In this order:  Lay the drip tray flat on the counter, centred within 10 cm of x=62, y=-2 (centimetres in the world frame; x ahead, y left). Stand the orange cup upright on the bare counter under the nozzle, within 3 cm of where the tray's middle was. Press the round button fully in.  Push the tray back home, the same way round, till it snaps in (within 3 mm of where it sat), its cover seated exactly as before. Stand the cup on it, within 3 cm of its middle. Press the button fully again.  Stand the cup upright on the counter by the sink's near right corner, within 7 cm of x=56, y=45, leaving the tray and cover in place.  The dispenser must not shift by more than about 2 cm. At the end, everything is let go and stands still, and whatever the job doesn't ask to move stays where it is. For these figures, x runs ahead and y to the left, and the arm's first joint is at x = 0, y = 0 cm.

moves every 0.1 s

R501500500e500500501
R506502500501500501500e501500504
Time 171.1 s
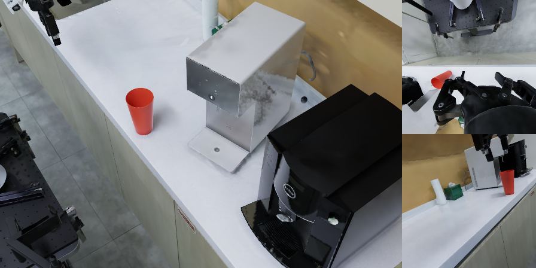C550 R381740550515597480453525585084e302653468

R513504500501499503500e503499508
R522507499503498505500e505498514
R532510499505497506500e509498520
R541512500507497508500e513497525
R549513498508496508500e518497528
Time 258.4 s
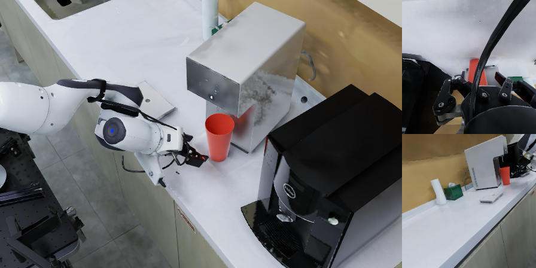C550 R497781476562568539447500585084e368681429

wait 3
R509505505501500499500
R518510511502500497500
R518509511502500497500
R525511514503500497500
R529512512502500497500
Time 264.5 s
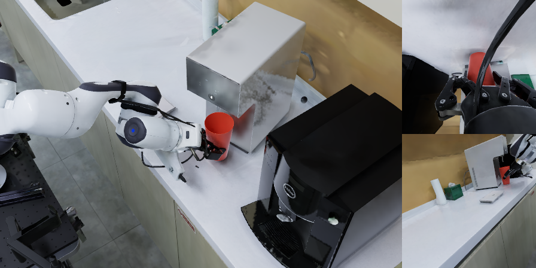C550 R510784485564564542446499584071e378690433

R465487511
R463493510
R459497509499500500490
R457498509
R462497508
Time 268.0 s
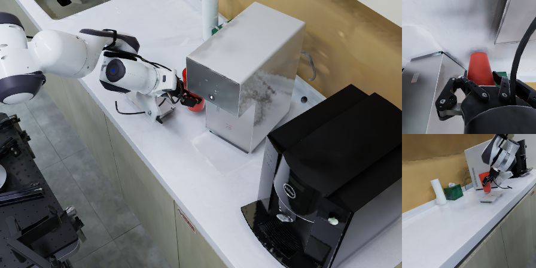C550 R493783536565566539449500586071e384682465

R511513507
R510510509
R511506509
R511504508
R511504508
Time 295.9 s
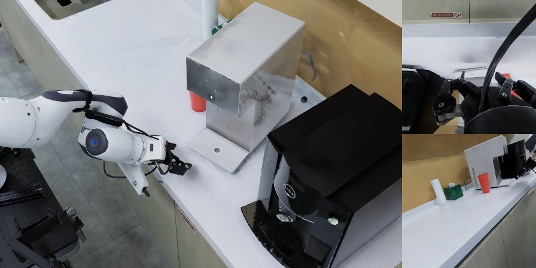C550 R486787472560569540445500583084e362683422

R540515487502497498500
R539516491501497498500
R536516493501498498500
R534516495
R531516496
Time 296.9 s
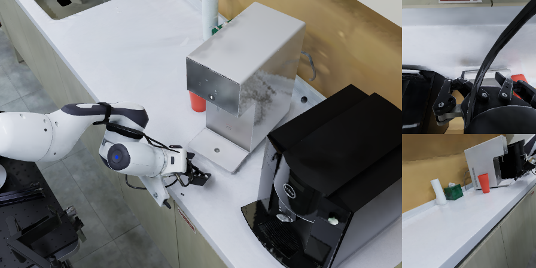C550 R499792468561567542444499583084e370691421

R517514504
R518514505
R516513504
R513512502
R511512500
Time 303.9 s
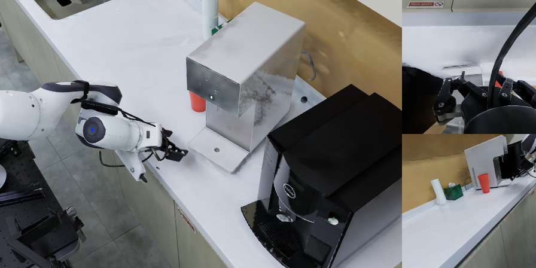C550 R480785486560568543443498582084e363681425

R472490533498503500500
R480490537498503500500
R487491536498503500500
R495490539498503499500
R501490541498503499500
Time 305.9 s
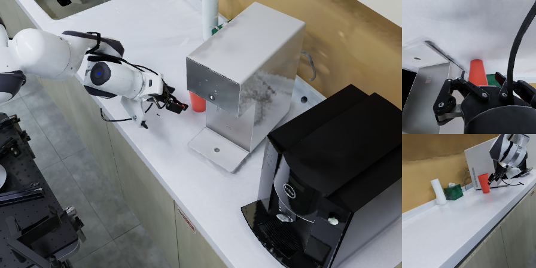C550 R481781528562568538448499586084e376675458

R502499506
R501498504
hold
hold
hold
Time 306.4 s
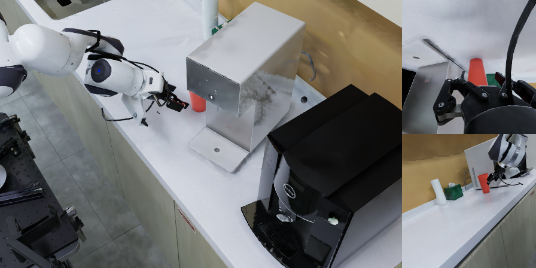C550 R482780529563568538449499586084e376674461

hold
hold
hold
hold
R509506506501500499500
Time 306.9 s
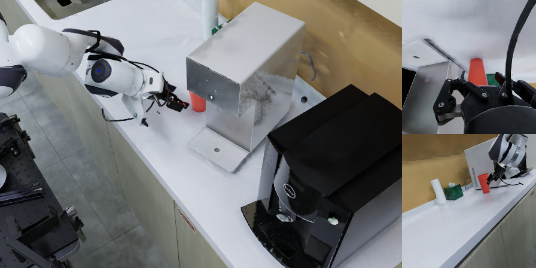C550 R482780529563568538449500586084e376674461

R518511511502500497500
R518510511502500497500
R523512513503501497500
R524512512502501497500
R526511512502501497500
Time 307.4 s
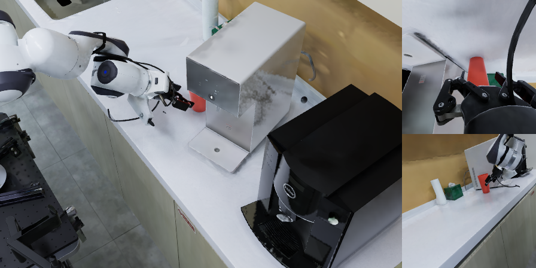C550 R487782533564567539448499586084e380678462

R522510510502501497500
R520509509501501497500
R518508507
R517508506
R516507506
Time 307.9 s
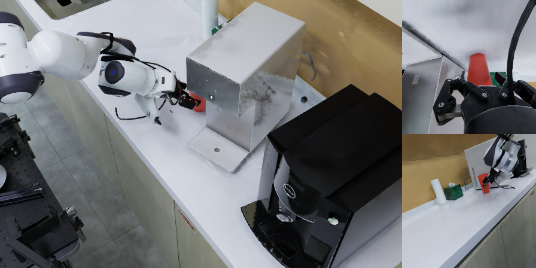C550 R492783536565565539449499586084e384681465

R514508505
R514509505
R512509504
R509509502
R507509501
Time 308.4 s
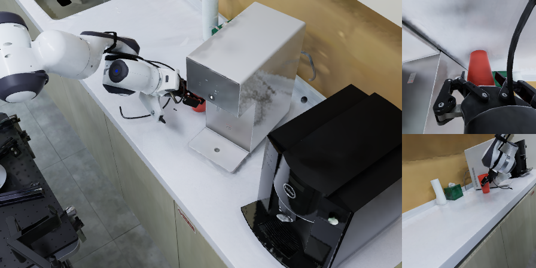C550 R495783538566564539449500586084e385683467

R505509500
R504509499
R503509500
R502509500
R502507500
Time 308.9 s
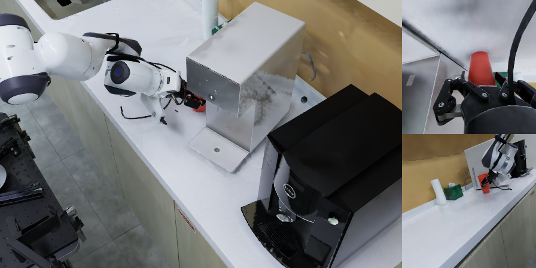C550 R496785538566565539449500586084e386684467

R501503500
hold
R500497500
R499497501
R499497501
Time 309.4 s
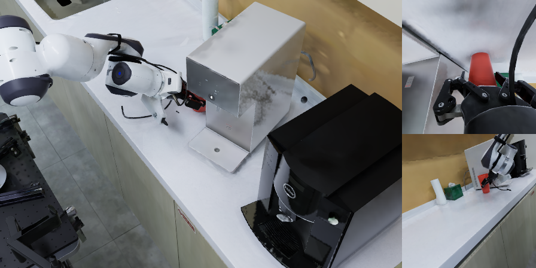C550 R497786538566565539449500586084e387685467

R499498500
R499498499
R499499498
R499499498
R499499499
R498500499
R498500499
R498500499
R498500499
R498500499
R498500499
R498500499
R498500499
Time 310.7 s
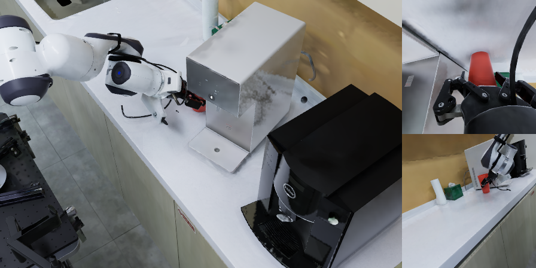C550 R497786538566564539449500586084e387685467

R498500499500500500466
R498500499500500500466
R499500499500499500468
R500500499500499500478
R500500499500499500479
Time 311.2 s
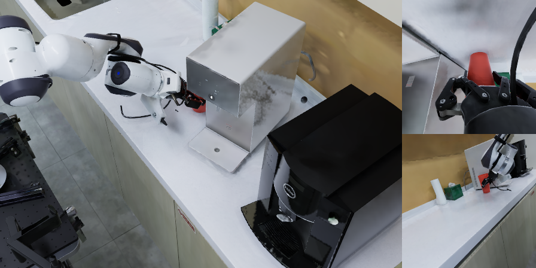C550 R496786538566564539449500586071e387685466

R500500500500499500479
R500500501500499500479
hold
hold
hold
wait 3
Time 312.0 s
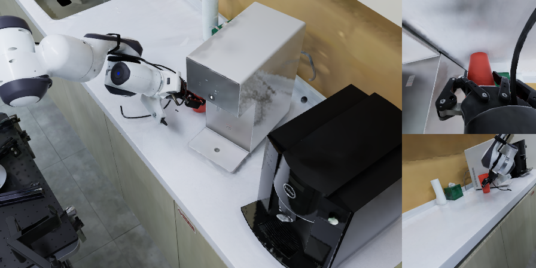C550 R496786538566564539449500586071e387685466

hold
hold
R500489500
R499477499
R491474487
R482474475500499500490
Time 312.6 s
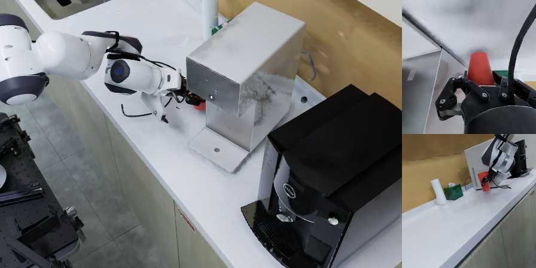C550 R496781537566563540448501585071e385683464

R472483463
R467492456
R472497465
R472498467500499502490
R472496469
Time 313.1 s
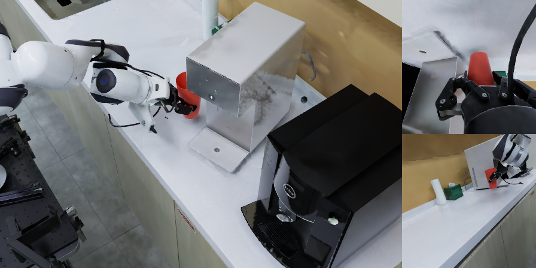C550 R487779523565564541446501584071e378678451

R477495476
R477494470
R477494467500500500490
R482493472
R484493466
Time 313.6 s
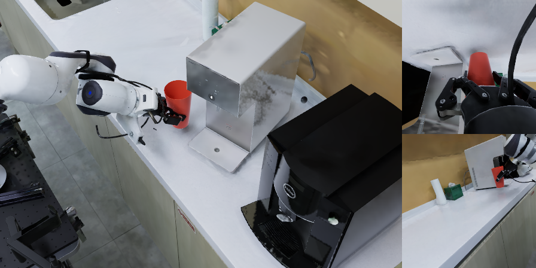C550 R480778513564564542445501583071e371676441

R486494462
R491493470
R503494468501500500490
R514493466
R518493473
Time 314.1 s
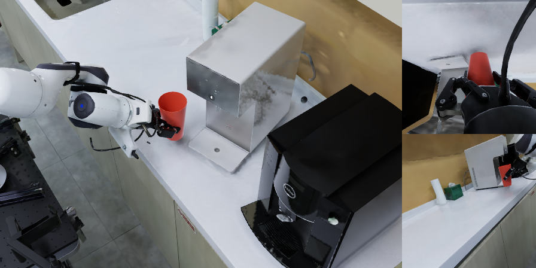C550 R476779499563566542444501583071e364676432

R531492476
R543491481
R545492486
R552494486501502498490
R557496487501502498490
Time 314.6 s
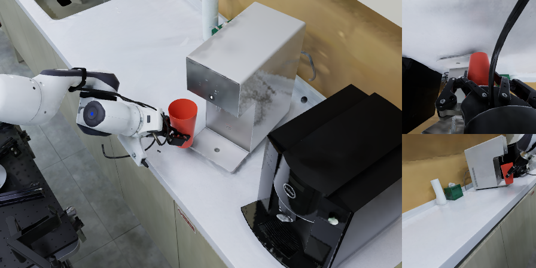C550 R485778491563566541445500583071e364677430

R553497490
R555496490501502498490
R553497489502502498490
R550498489
R541499492
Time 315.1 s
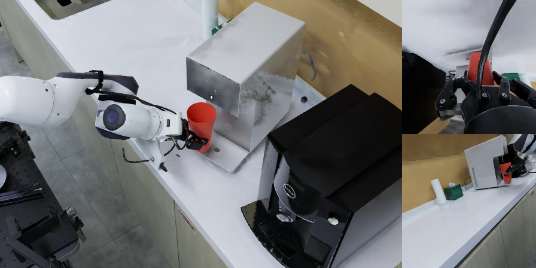C550 R499777487564566541446500584071e370681432

R537500494
R533500495
R532500495
R529500496
R526503497
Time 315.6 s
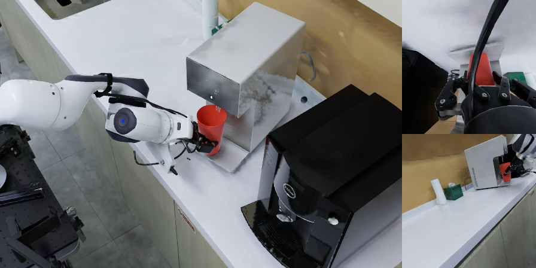C550 R505777485564565541446500584071e373684433

R522505498
R519506498
R517508499
R515509499
R514508499
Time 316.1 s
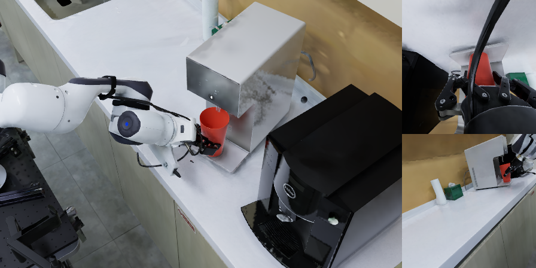C550 R507779485564565541446499584071e375686432

R514506499
R514503499
R515501499
R514501500
R514501499
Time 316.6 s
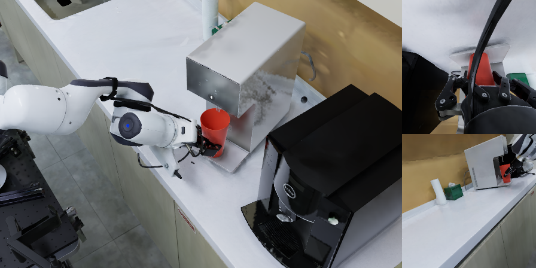C550 R508780485564565541446499584071e375687432

R512501500
R509501500
R505501499
R502501499
hold
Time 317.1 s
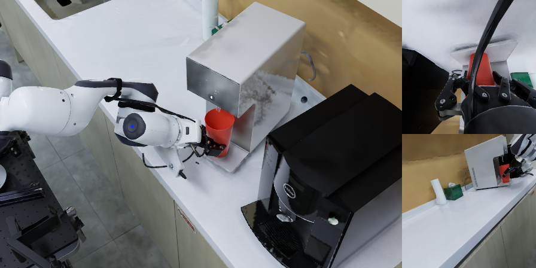C550 R511780485565564541446500584071e377688433

R498501499
R498501499
R498501499
R498501499
R498501499
R498501499
R498501499
R497501500
R497501500
R497501500
R497501500
R497501501
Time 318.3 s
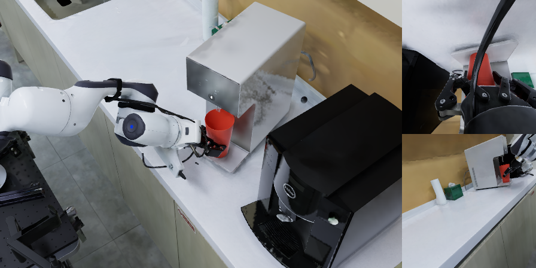C550 R511780484565564541447500585071e377689433

R497501501
R497501501
R497501501
R498500500500500500514
R499500500500500500513
R497499498500500500513
R497496496500500500507
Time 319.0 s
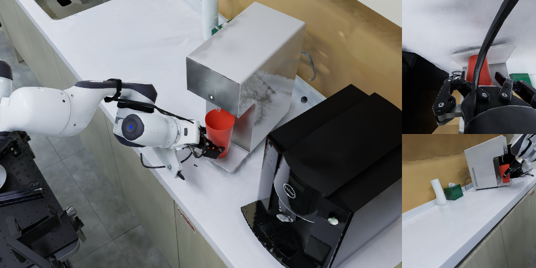C550 R510782485564565541446500584084e377688432

R490487489
R482479483
R474465472
R470454464
R480443457
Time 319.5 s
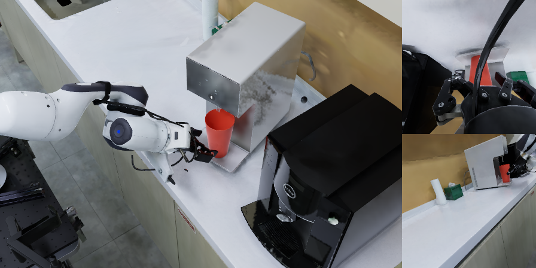C550 R504776477566563541448499585084e369685427

R490438456499499500500
R501434458
R508432461500498500500
R512426472
R514420481
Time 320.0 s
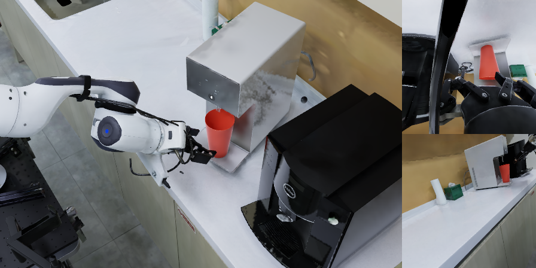C550 R503755462566562541447500585084e357677425

R513421493
R512424501501501500500
R510442506
R508460506
R507474505
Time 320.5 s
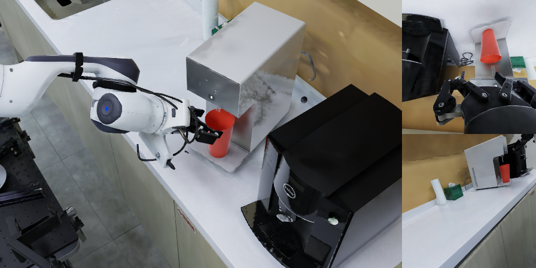C550 R506738463567561542446502584084e353671429

R509480503
R510481503
R512481503
R511481501
R509482499
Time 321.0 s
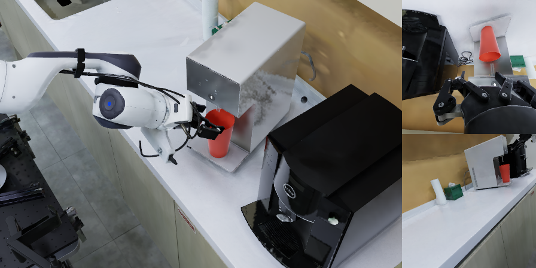C550 R507736466567561542446501584084e354670431

R508483497
R507484495
R507484495
R506484495
R505485496
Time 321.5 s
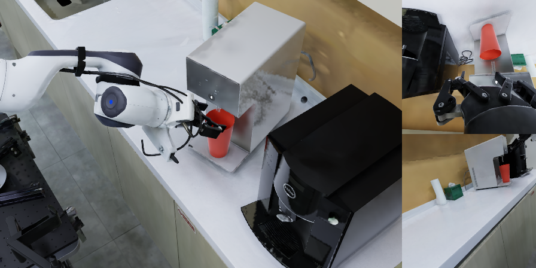C550 R509734465567561542447500585084e355670432

R503490497
R501496499
hold
R500504500
R500504499
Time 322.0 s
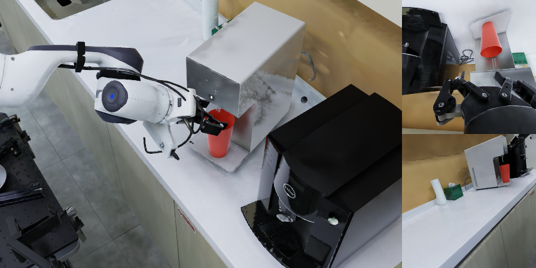C550 R509732465567562542447500585084e355669433

R500503499
hold
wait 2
R502500505
R505500509
R507500512
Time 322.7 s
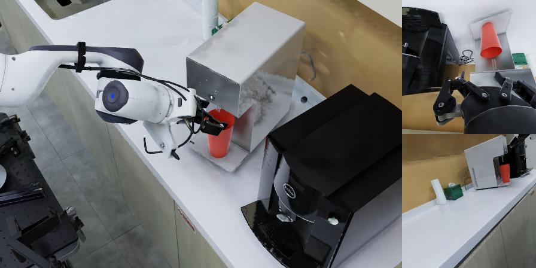C550 R510732466566562542447500585084e355669434

R509499512
R510498509
R510497507
R510497505
R510497505
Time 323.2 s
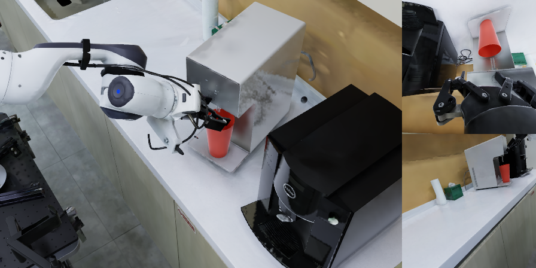C550 R511733470566563542446500584084e357670435

R509497504
R508496506
R507495506
R507495507
R506495507
R506495507
R506495507
R506495507
R506495508
R499498499
R492501489501500499500
R483511483500500500500
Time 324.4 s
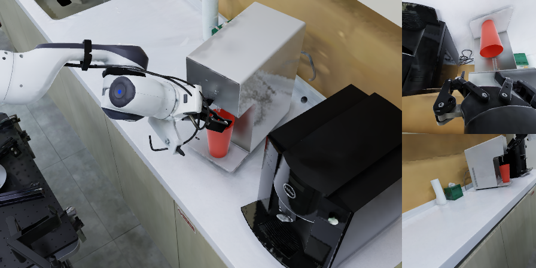C550 R512733468566563541447500585084e358670435

R474522478
R472527479499499501500
R475535492
R481539504499499500500
R485542514
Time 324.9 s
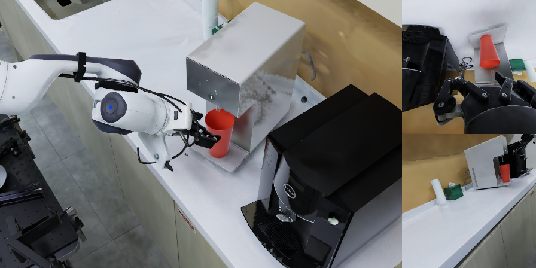C550 R505742463564566540448498585084e354670432

R486545517498499499500
R488547516
R489547515497499498500
R490545514498499498500
R491541512498499498500
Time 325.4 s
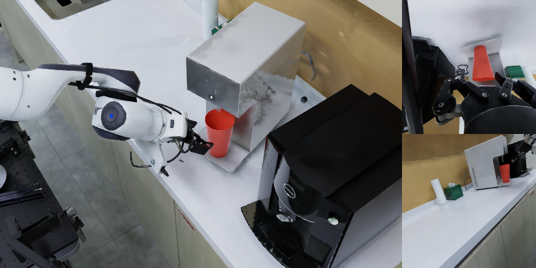C550 R500760471562568540447497585084e359673431

R492536510
R494530507498500498500
R495523505498500498500
R496519503497499498500
R496516503497499498500
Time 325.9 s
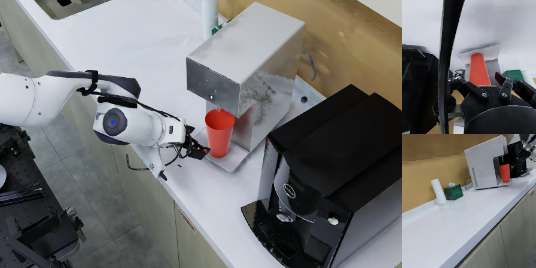C550 R499769474561568540447497585084e362676430

R496514502497499497500
R496513502498499497500
R495513502498499497500
R495513501498500498500
R496514501498500498500
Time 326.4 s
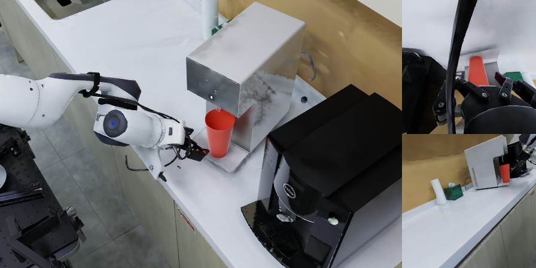C550 R498773475560569540447497585084e364677430

R496511501498500497500
R497508500498499497500
R497505499498499497500
R497504498498499497500
R497504498498499497500
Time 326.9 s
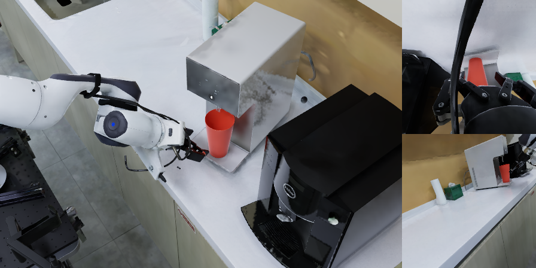C550 R498774476560569540447497585084e364678430

R497504498498499497500
R497504499
R498503499
R498501499
R499499498
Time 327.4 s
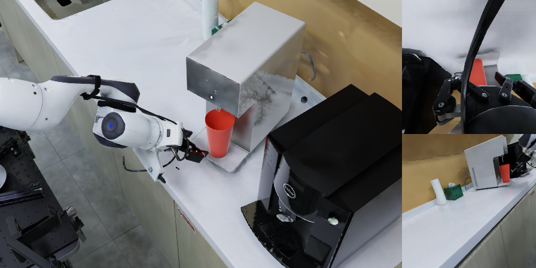C550 R497776476562568539447500584084e365678430

R499498499
R500498500
R500498501
R499498502
R499498501
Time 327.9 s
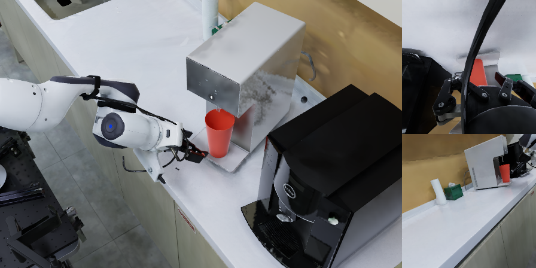C550 R497775475562568539447500585084e365678429

hold
hold
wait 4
R509505506501500499500
R518510511502500497500
R519510511502500497500
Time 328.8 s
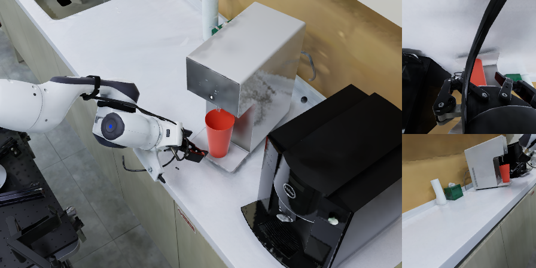C550 R497775476562568540446500584084e365679429

R526511512502500497500
R529510511501500497500
R531509509501501497500
R528507508501501497500
R525506507
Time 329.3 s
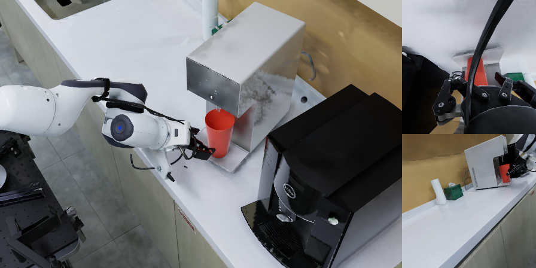C550 R503778481563565542446498584084e371684429

R523505505
R521505503
R520505503
R519505504
R519505505
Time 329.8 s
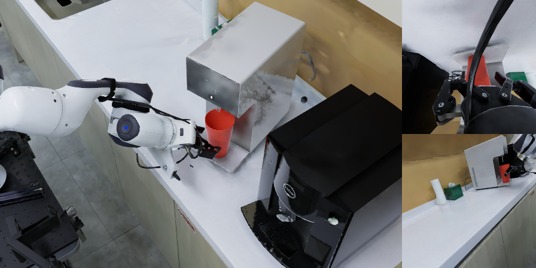C550 R507779483563565542446498584084e374686431

R518505504
R515505502
R513504501
R511504499
R510504499
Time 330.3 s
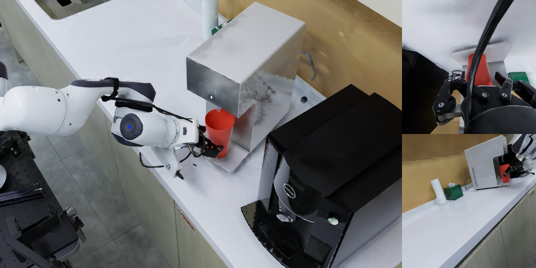C550 R509779484564564542446499584084e375687432

R509504499
R509504500
R508503501
R506502501
R503500500
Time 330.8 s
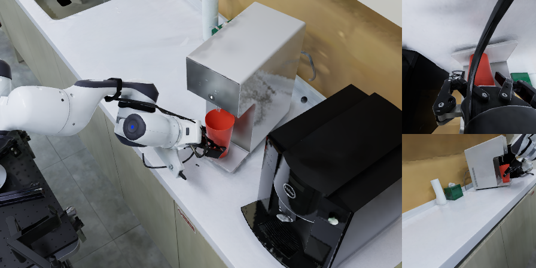C550 R511780484564565542446500584084e377688433

hold
hold
hold
hold
hold
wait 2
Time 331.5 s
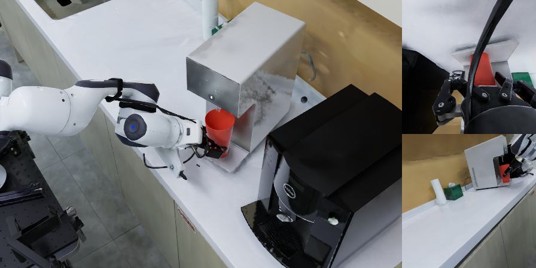C550 R511780484564564541446499584084e377688433

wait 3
R498500500
R498500500
R498500500
R498500501
R498500501
R498500501
R498500501499500500466
R498499500499500500466
R499499500499500500468
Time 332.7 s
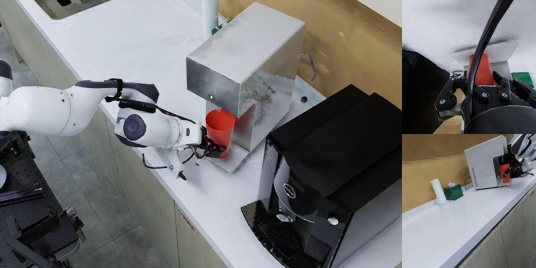C550 R511780484564564541447499585072e377688433

R499499500500500500478
R499499500500500500480
R499499500500500500480
R500499500499500500480
hold
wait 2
